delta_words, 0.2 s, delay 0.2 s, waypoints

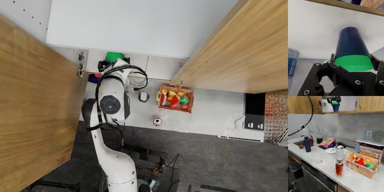R -144 779 255, -8 71 70, -99 -1 -11, 81. Camera 1357, -1 100 9, 100 1 0

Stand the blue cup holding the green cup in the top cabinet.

R down 3 near 4 tipnear 1 open 7
